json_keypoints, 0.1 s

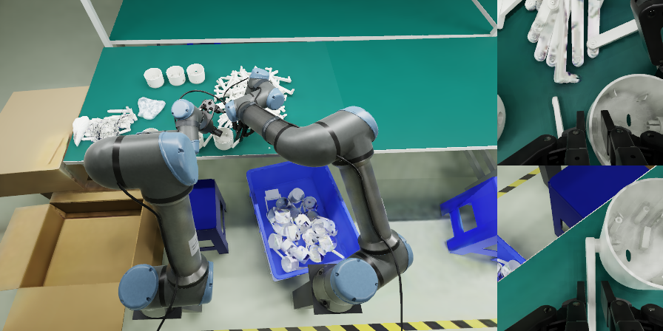R 642 23 28, -38 30 -87, 61 79 1, 17. L 658 126 51, 34 -30 -89, -58 -81 5, 17. Camera -91 -3 1043, 50 -1 -87, -3 -100 0
{"right": {"points": [687.6, -13.9, 132.8, 630.8, 8.0, 27.8, 653.0, 37.0, 28.2]}, "left": {"points": [618.0, 161.4, 158.4, 647.7, 110.8, 52.1, 669.1, 140.5, 50.3]}}

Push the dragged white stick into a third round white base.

{"right": {"points": [687.7, -12.0, 137.5, 630.8, 8.4, 32.1, 653.8, 38.6, 32.3]}, "left": {"points": [618.0, 162.2, 164.1, 646.1, 109.5, 58.0, 670.7, 143.5, 55.9]}}
